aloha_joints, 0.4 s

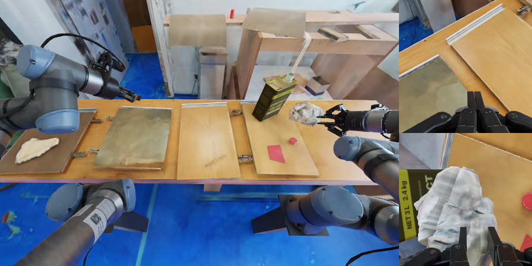R joints -100 -57 -148 -24 111 66, 347 -546 242, 66 25 -71, -66 -25 -71, 24. L joints -79 -51 -130 -59 62 38, 368 260 349, 53 -37 -77, -58 -81 0, 1. Camera -113 2 761, 59 1 -81, 1 -100 0
[-1.381, -0.884, -2.262, -1.038, 1.091, 0.658, 0.02, -1.746, -0.992, -2.587, -0.421, 1.941, 1.159, 0.27]

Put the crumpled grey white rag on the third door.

[-1.381, -0.884, -2.262, -1.038, 1.091, 0.658, 0.01, -1.356, -0.848, -2.640, -0.444, 1.711, 1.414, 0.00]
